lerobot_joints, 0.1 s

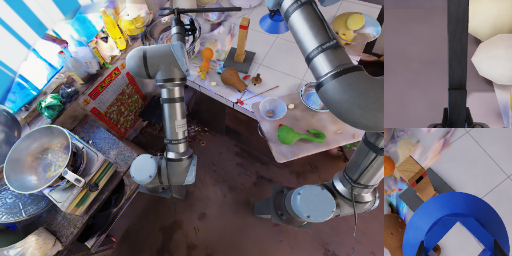R joints -67 -113 -64 -73 94 -10, 734 -129 377, 29 19 -94, 55 -84 0, 67. L joints -77 -142 -85 46 93 89, 879 385 262, 96 27 0, 0 -1 -100, 17. Camera -108 3 973, 38 19 -91, 21 -97 -11
{"right_j1.pos": -67.2, "right_j2.pos": -113.4, "right_j3.pos": -63.6, "right_j4.pos": -73.0, "right_j5.pos": 93.8, "right_j6.pos": -10.1, "right_grip.pos": 77, "left_j1.pos": -77.3, "left_j2.pos": -141.9, "left_j3.pos": -84.6, "left_j4.pos": 46.4, "left_j5.pos": 92.9, "left_j6.pos": 89.3, "left_grip.pos": 19}

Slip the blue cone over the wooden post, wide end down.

{"right_j1.pos": -66.5, "right_j2.pos": -114.8, "right_j3.pos": -61.7, "right_j4.pos": -73.3, "right_j5.pos": 93.6, "right_j6.pos": -9.4, "right_grip.pos": 31, "left_j1.pos": -77.3, "left_j2.pos": -141.9, "left_j3.pos": -84.6, "left_j4.pos": 46.4, "left_j5.pos": 92.9, "left_j6.pos": 89.3, "left_grip.pos": 0}
